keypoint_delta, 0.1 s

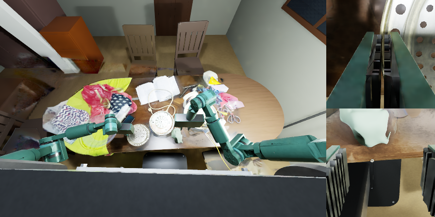R 129 686 239, 0 100 0, 100 0 -2, 40. L -286 815 240, -2 100 0, 100 2 -2, 3. Base. Camera 916, -1 87 49, 100 1 0

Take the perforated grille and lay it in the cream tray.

R485502495505500500496500500 L534462499496500500505500500 B500500500
